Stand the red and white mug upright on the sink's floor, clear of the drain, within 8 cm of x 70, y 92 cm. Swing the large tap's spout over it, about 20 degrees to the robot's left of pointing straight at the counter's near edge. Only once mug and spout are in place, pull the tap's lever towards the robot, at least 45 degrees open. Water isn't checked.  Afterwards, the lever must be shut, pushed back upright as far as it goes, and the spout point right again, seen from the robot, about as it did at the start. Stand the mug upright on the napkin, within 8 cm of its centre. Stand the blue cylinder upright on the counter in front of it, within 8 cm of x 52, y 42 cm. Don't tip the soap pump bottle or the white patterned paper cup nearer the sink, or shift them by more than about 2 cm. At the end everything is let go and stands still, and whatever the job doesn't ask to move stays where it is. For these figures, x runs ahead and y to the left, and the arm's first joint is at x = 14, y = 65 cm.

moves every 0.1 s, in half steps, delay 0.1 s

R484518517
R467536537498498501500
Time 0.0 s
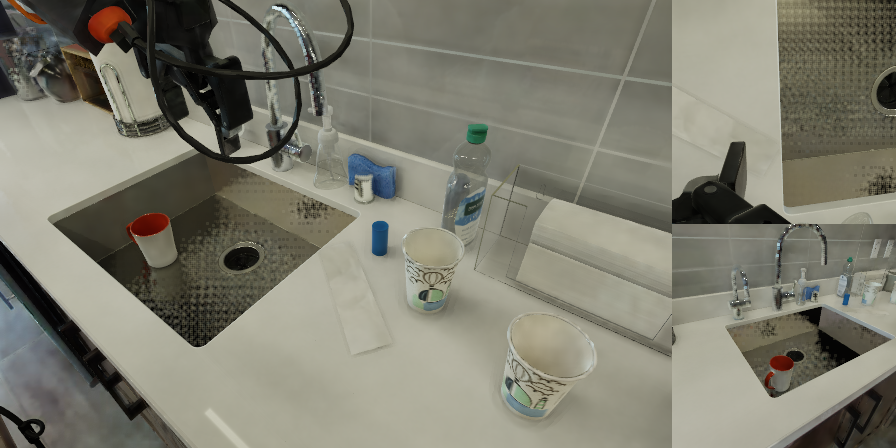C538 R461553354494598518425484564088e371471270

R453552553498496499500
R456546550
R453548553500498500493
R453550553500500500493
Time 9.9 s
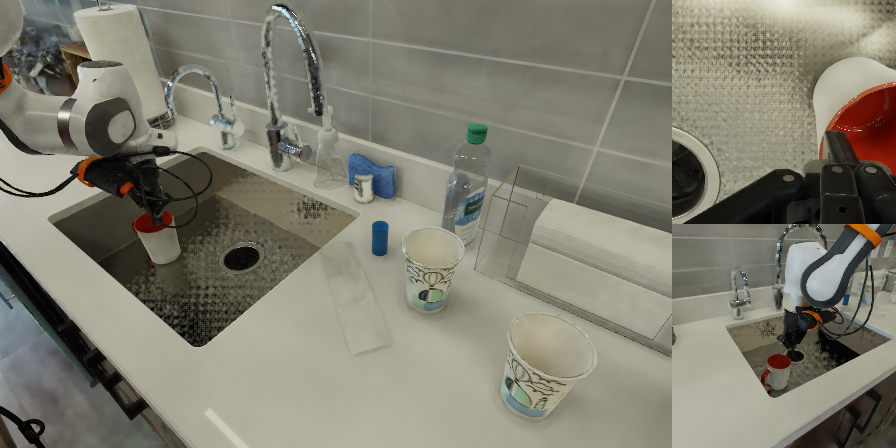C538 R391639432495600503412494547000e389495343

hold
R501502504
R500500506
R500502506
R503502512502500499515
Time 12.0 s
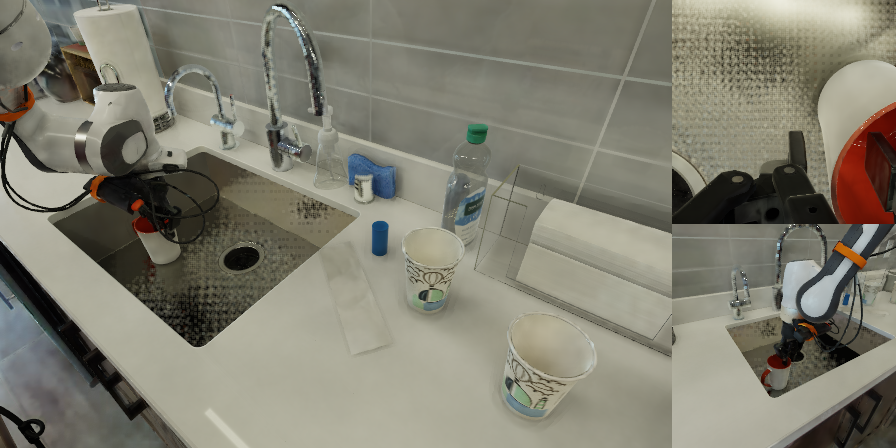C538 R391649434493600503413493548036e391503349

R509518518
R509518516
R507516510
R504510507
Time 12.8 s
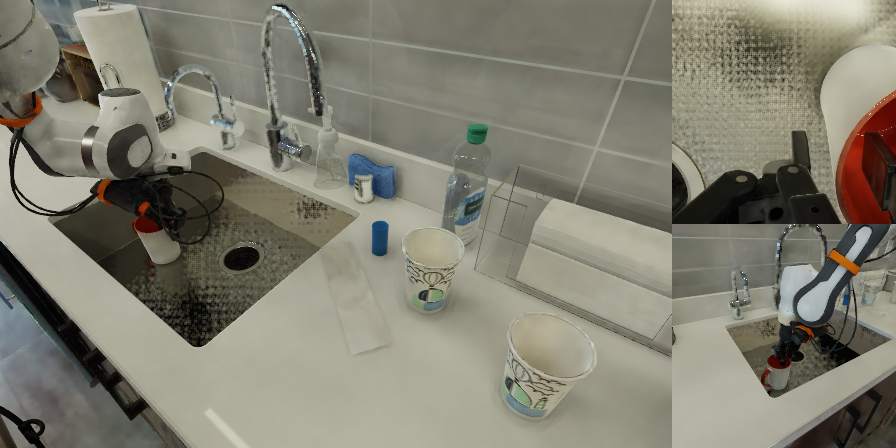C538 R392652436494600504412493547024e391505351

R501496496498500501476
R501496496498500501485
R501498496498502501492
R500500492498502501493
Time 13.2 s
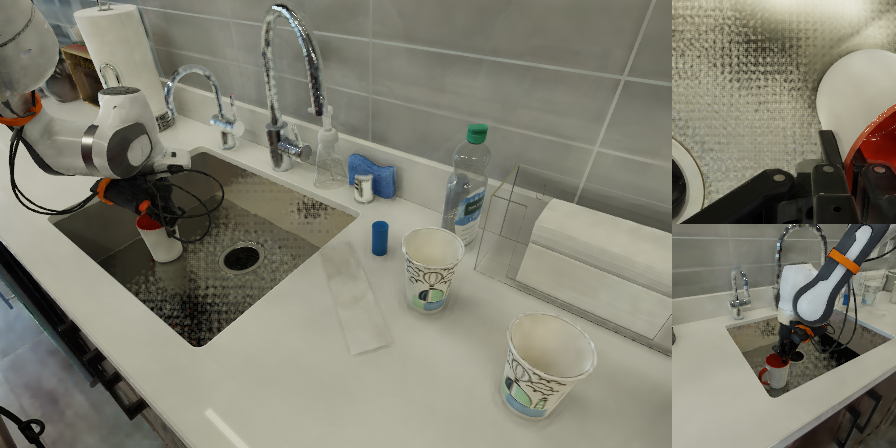C538 R392651437494600504412493546007e391505351

R500500492498502501493
R500500492498502501493
R500500492
R500500492
R500500492
R500500492
R500488492
R500476492
R499438490
R499402488
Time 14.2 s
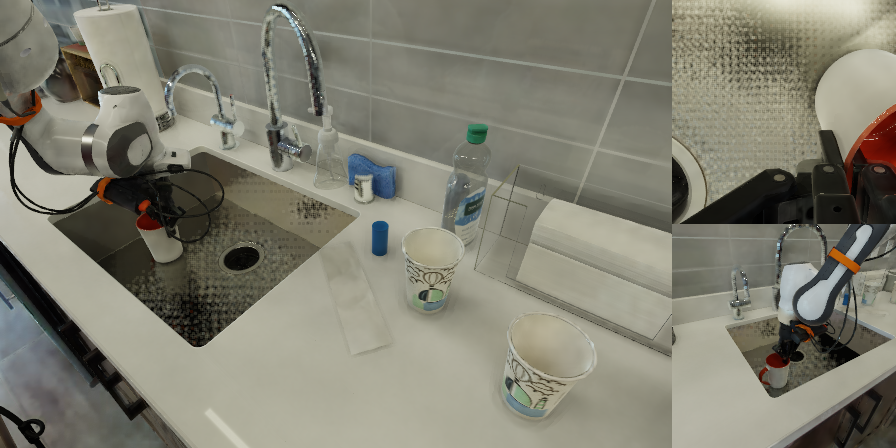C538 R393651436494600503412494547006e391503349

R497406497
R492418502
R491444505
R489466505
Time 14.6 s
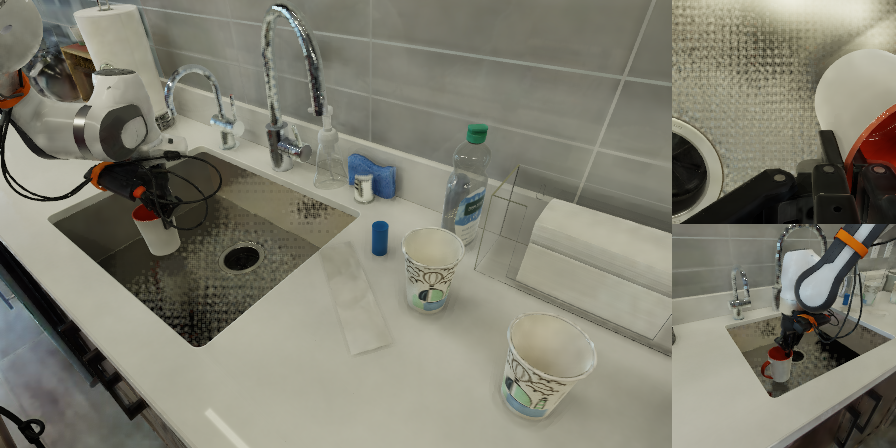C538 R394642434495600502412495547006e390499346

R488476508
R488476510
R489476512
R490478509
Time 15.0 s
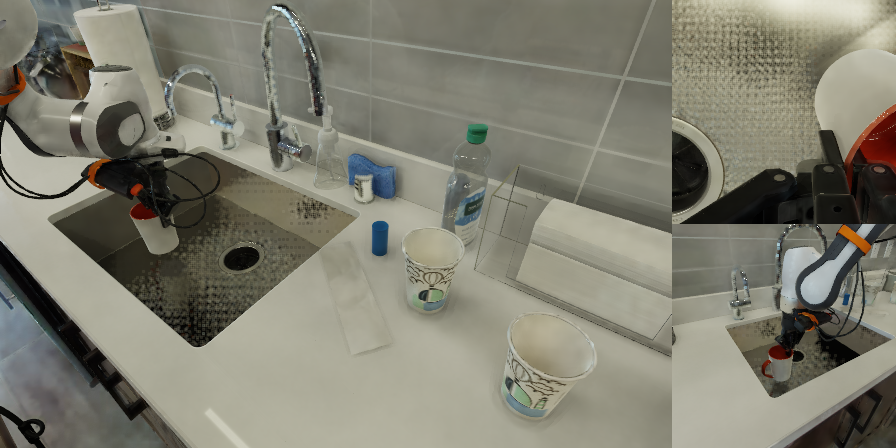C538 R393641435495600503412494547006e390498345

R495486506
R498494501
hold
R501504498
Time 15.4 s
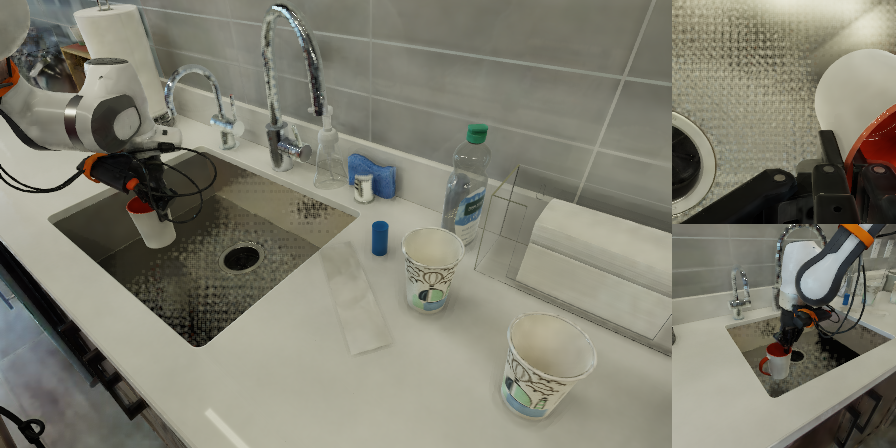C538 R392638435494600504412493547006e390497344

R500504500
R501504502
R499502504
R499502504
R499502504
R501502504
R501502504
R501502504
R501502504
R501502504
R501502504
R501502504
R501502504
R529506508
R560512514
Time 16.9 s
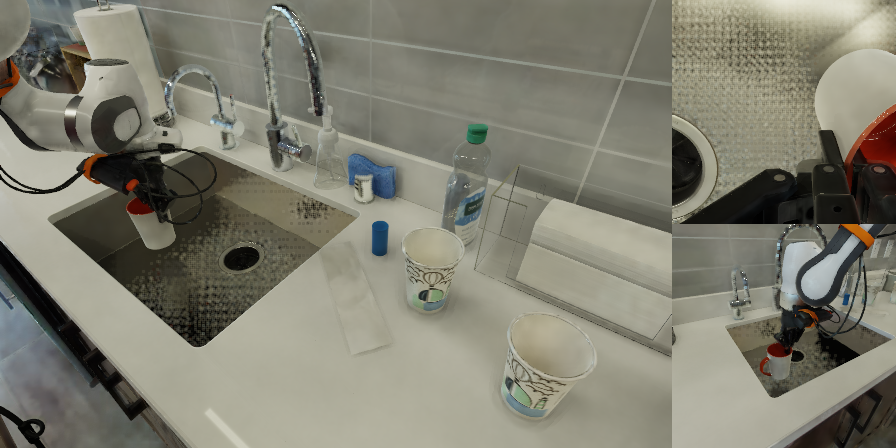C538 R393638435494600504412493548006e391497344

R582516516
R594526517
R592530515
R573530514
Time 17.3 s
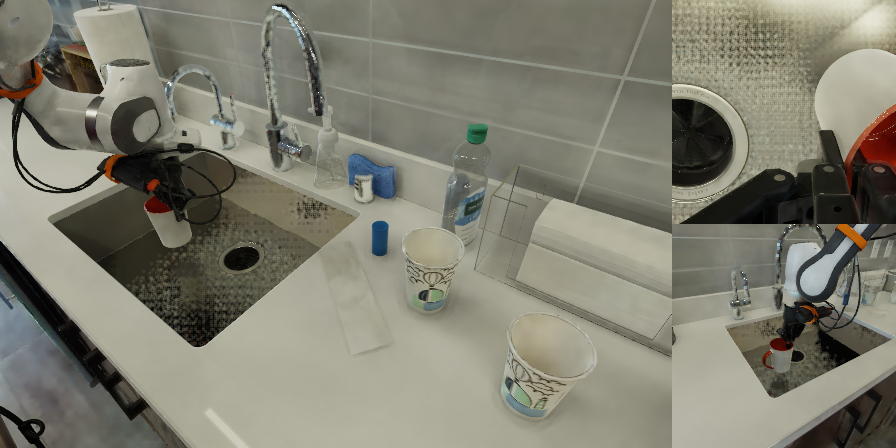C538 R405640437494600505413493549006e395499345

R547538511
R526544509
R514546506
R508544506
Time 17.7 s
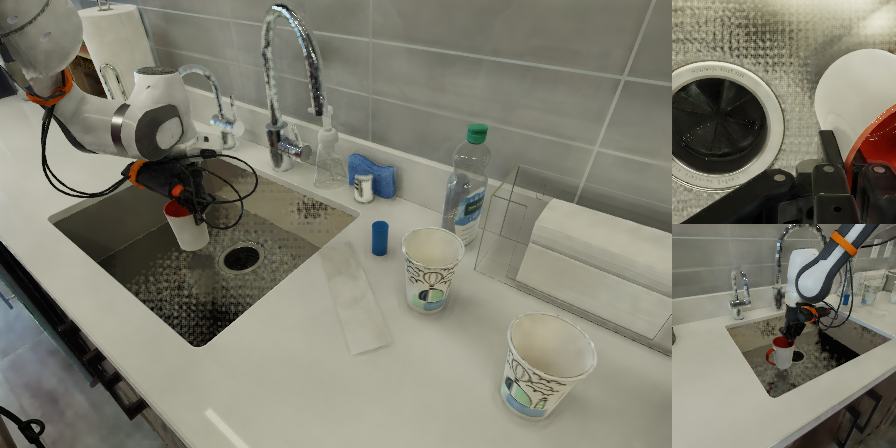C538 R411645438494600504413492549006e398503347

R508538506
R508532506
R508528506
R508526506
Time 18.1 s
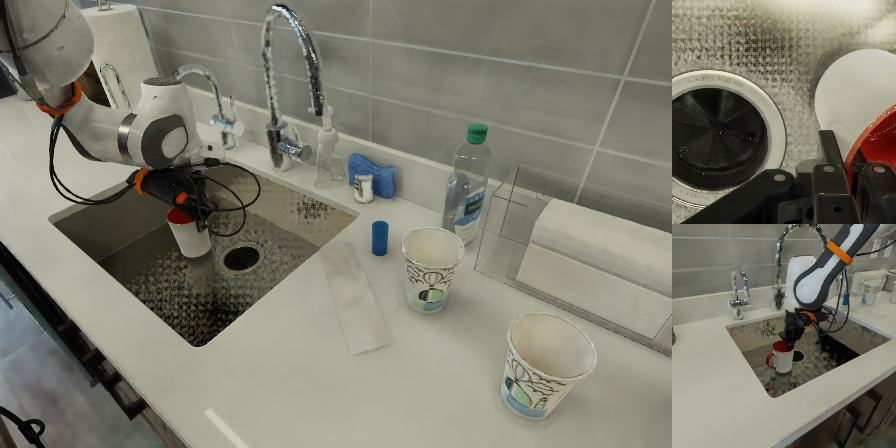C538 R411649438493600503413492549006e399506349

R508526506
R508524506
R510520505
R510516505
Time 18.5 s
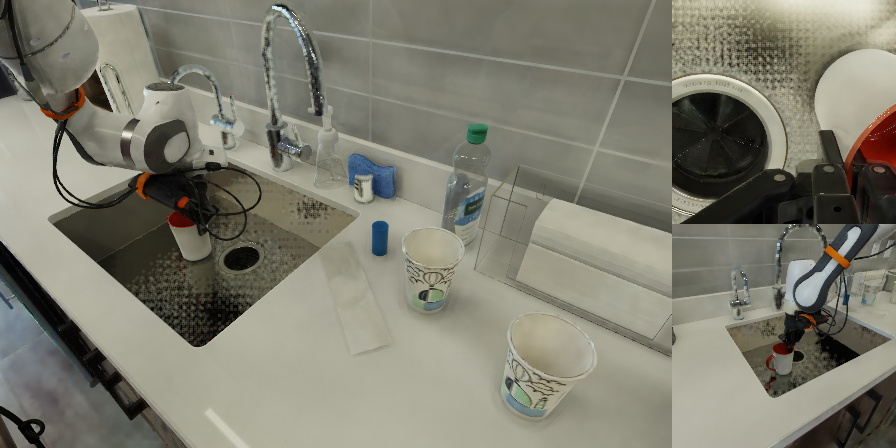C538 R411652438493600503413492549006e400508350

R508510506
R507510504
R507510504
R507510502
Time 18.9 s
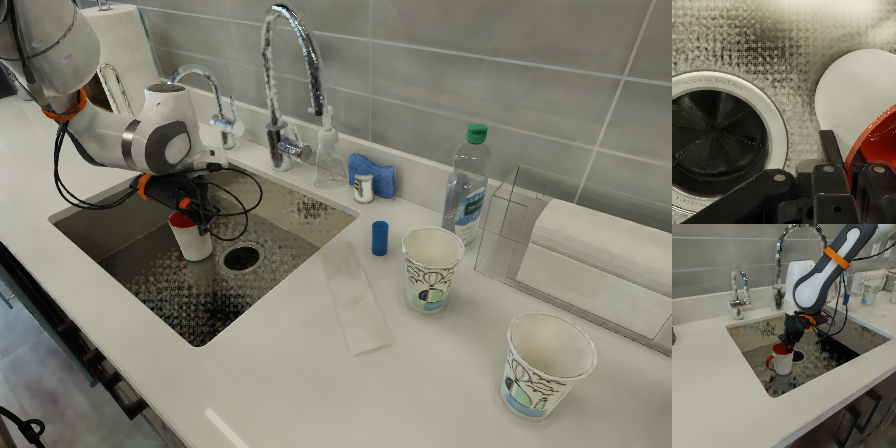C538 R412652438493600503413492548006e400508350

R504510501
R502510499
R499510498
R499510498
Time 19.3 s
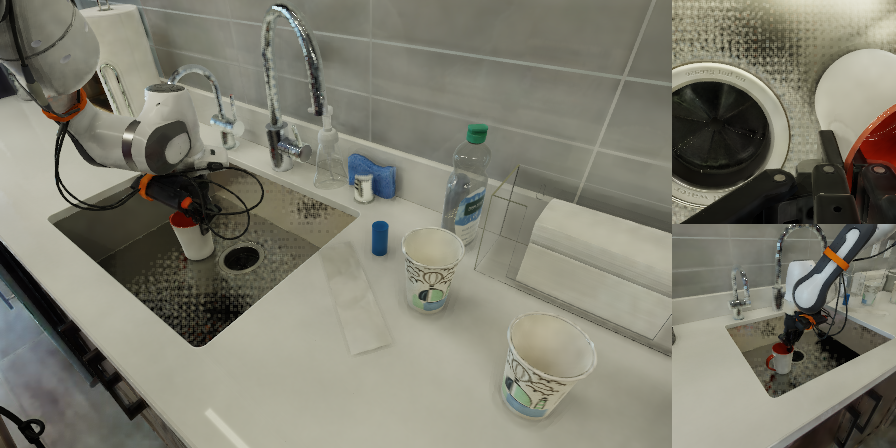C538 R412652439494600504412493547006e399508351

R499510496
R499510496
R499510496498500501521
R499510496498500501521
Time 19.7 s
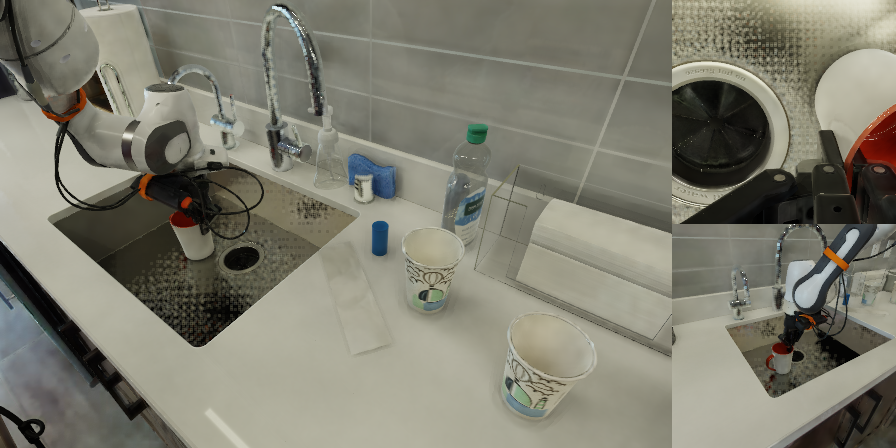C538 R412652439494600504412493547007e399509351

R499510496498500501520
R498504501500500500511
R499496502
R501490502
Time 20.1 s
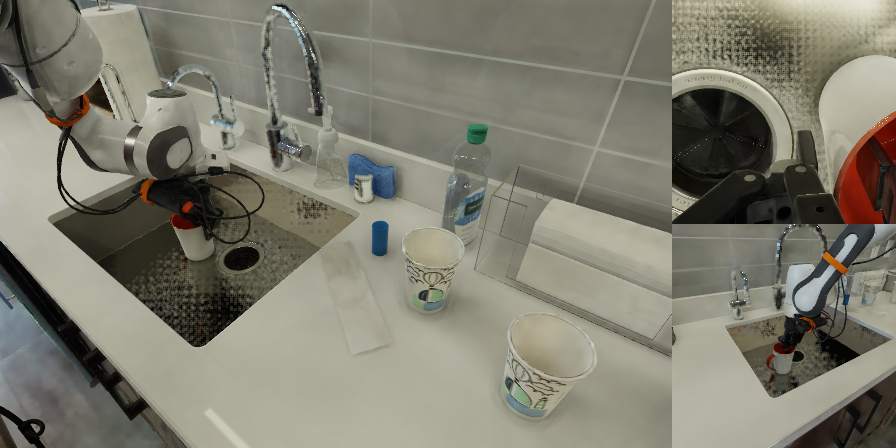C538 R412654439494600503412493547027e399510352

R500490500
R501492498
R498492494
R498494494
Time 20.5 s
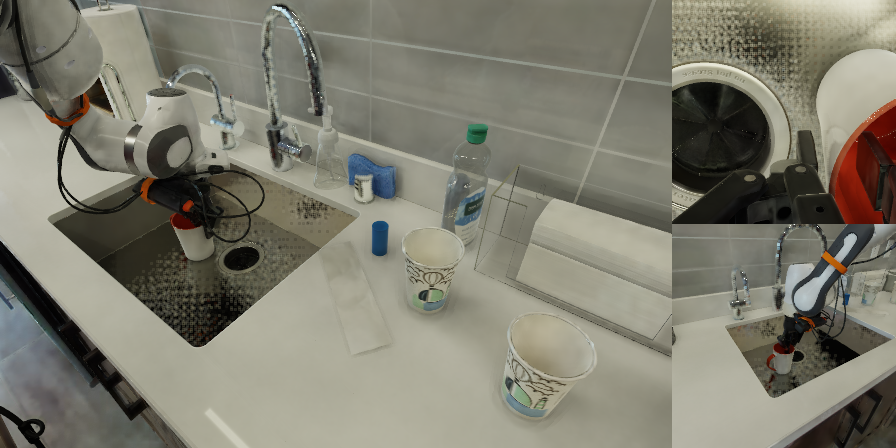C538 R412654439494600504412493547027e399510352

R498494494
R498494494
R498490494498500501515
R498486492498500501515
R498454492498500501512
R497422488
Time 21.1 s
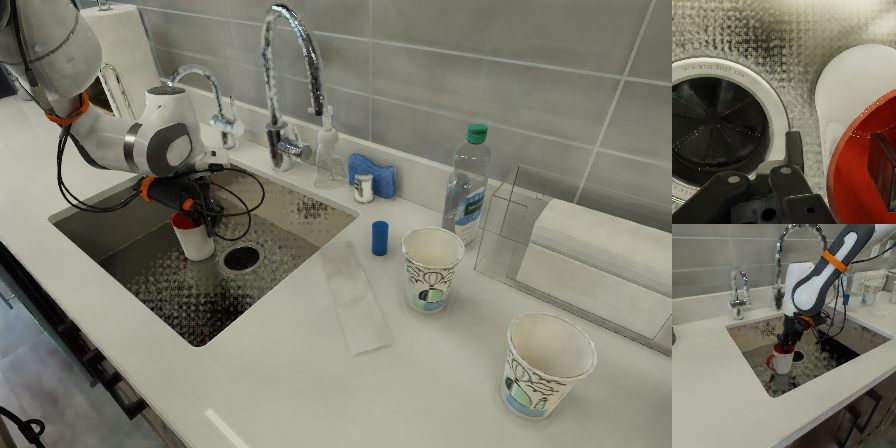C538 R413652440495600505412493547042e399508350

R511392472500496500511
R522372454504492499512
R544372427508484500531
R560380406512480499522
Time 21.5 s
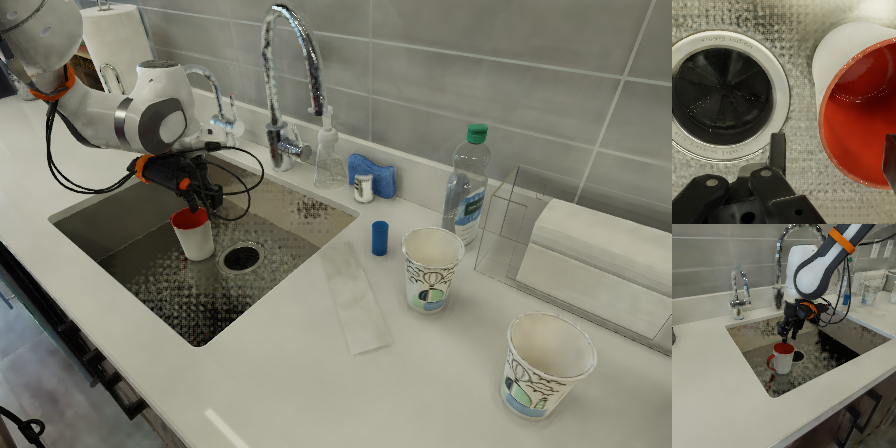C538 R416636439497600508410493544054e398499343

R573386400514476498535
R577390407518474497527
R580390423520474496518
R579390436522474496510
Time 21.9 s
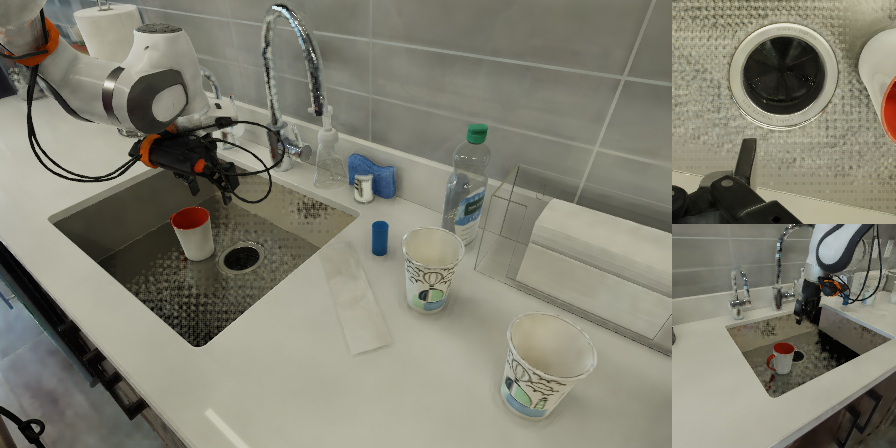C538 R430619427497599515406492532087e399486329

R583388449523472493500
R585388457523472493500
R589388462523472493500
R588388464521472494500
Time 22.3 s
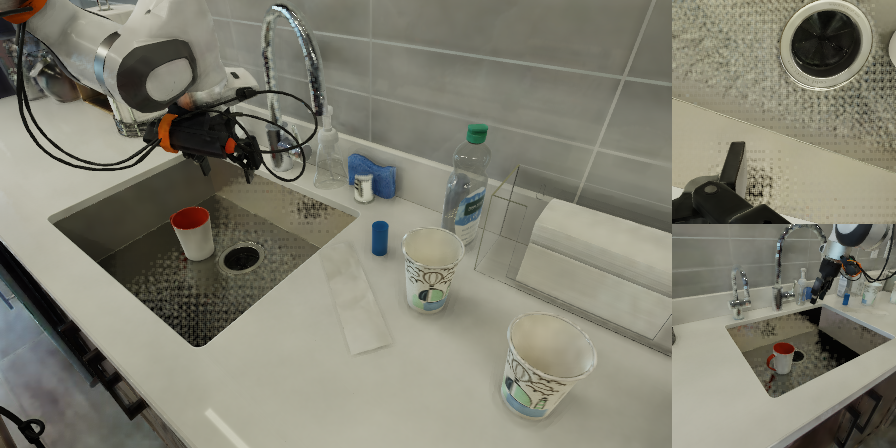C538 R446602421498597526402492519088e399479316

R588390464519472494500
R588388466519472494500
R588386475520472496500
R593384482520472496500
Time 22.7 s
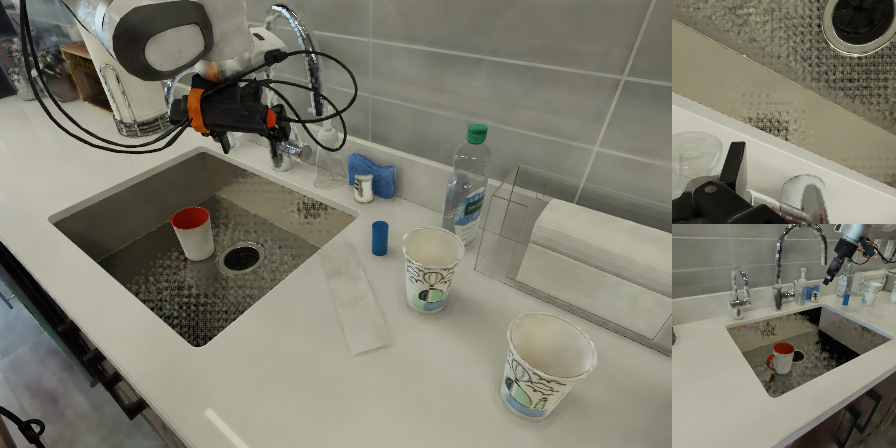C538 R460586415498594535400495506088e397475308

R597386489520472496500
R601388496518474497500
R606392507518476497500
R609394518516478497500
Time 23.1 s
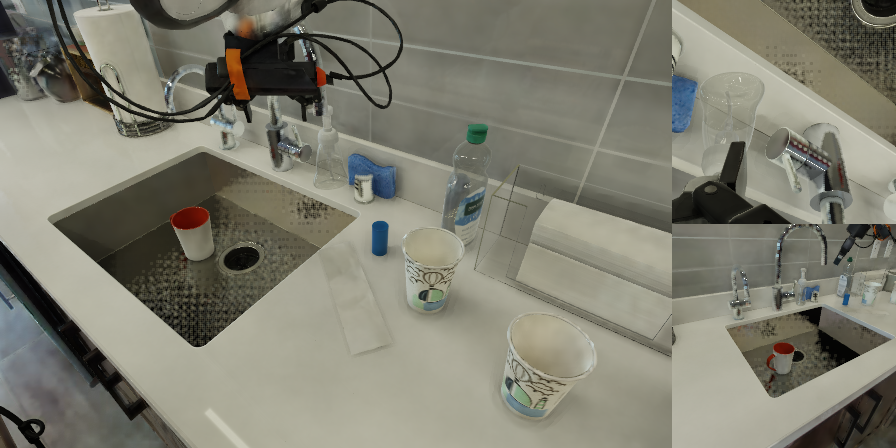C538 R475568412496590543400498494088e397474304

R604408535514480498500
R598424551513482501500
R569462572509486502485
R543494585507488502485
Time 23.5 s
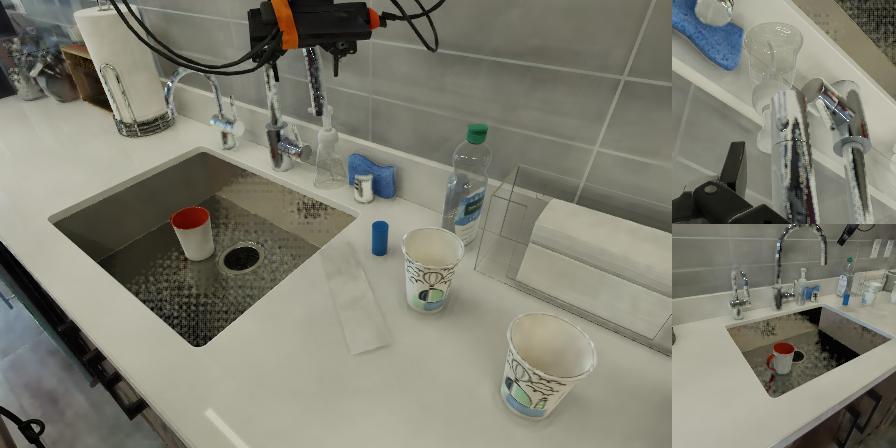C538 R487553415495587548401501486086e402476305

R514526594505492503473
R493542598503494503483
R494538579501496502486
R496528557500502500480
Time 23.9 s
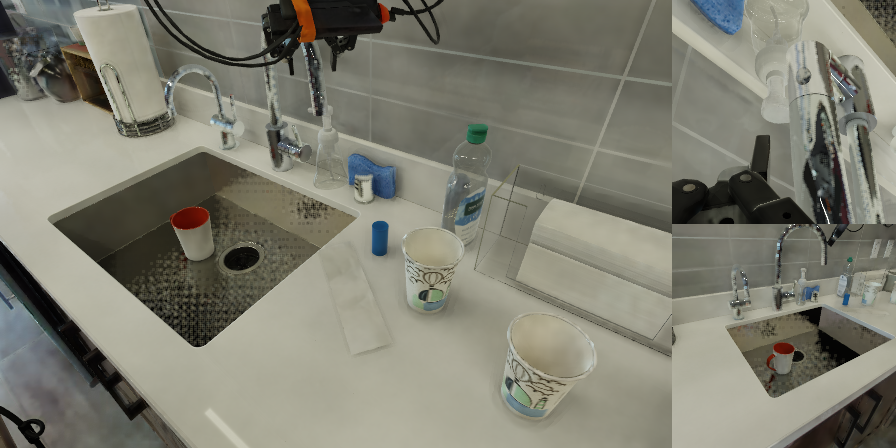C538 R485557426491587549402500481059e407479310

R500518537500506500487
R494510514499512498479
R479508500500516500489
R452508485499520498491
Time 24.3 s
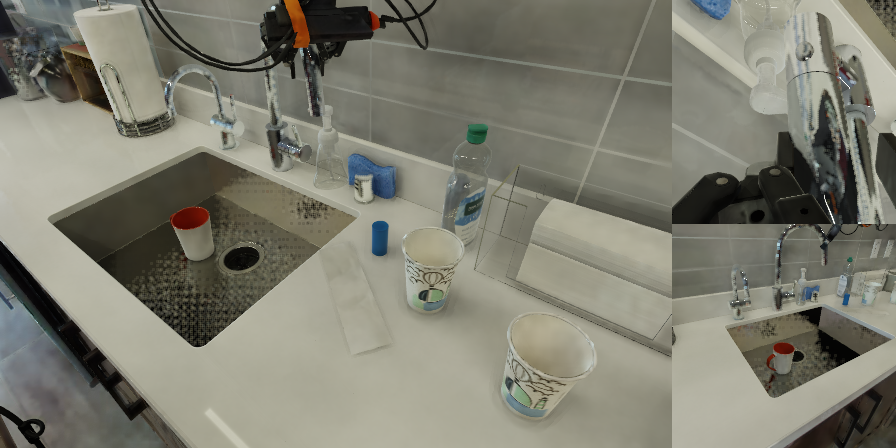C538 R484558430492586550401500484039e406480312

R425508472499524498500
R406506463500526500500
R393504462500526500500
R390502465500528500500
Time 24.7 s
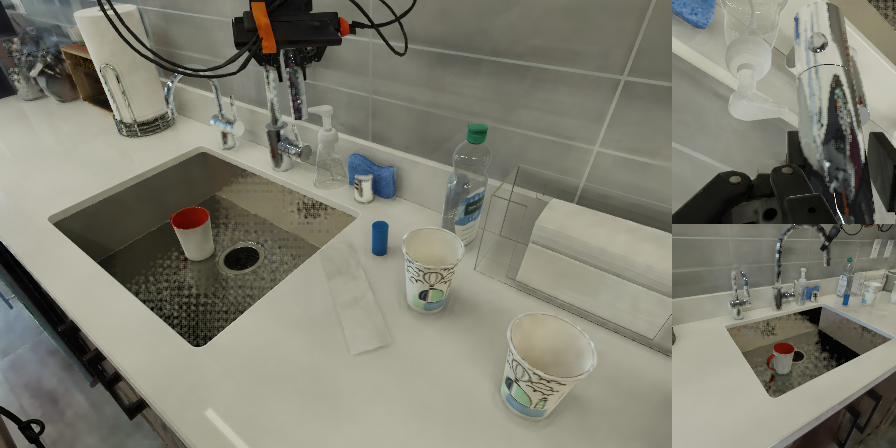C538 R474559427497586550400500493037e399476308

R393502468500528500500
R394502478500528500500
R396504484500528500500
R400504491499528498500
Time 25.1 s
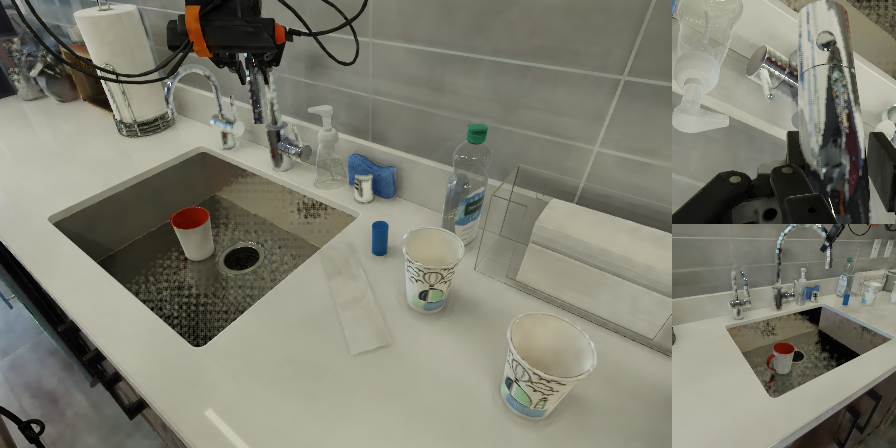C538 R458559425502586551400499505037e389472301

R402504499499528498500
R404504507499528498500
R408504512499526498500
R413504523499526496500
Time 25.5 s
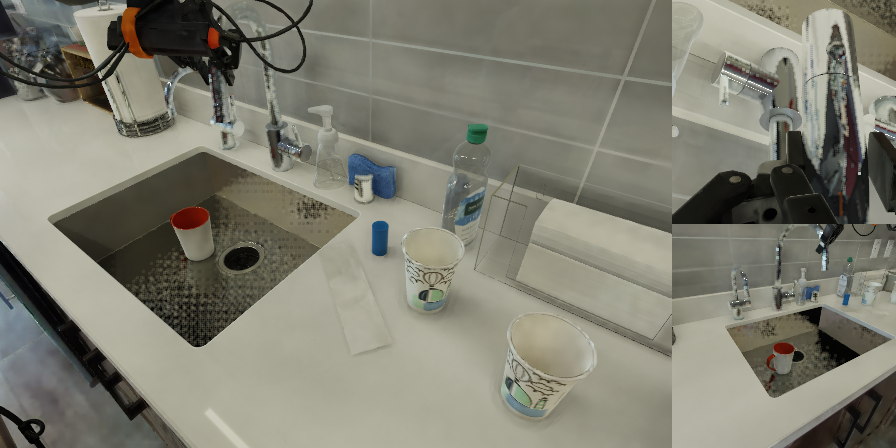C538 R443559427508586550402499517037e381470298

R415502531499526498500
R417502538501528498500
R422500547501528498500
R427500556502526499500
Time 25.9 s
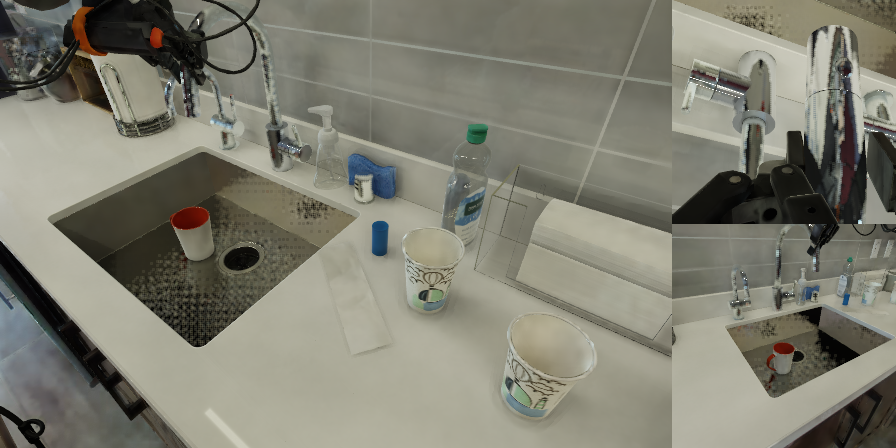C538 R430559432515587547404500529037e378470297

R436500560502524499500
R457498554504520501500
R470498556504516501500
R479498558505514503500
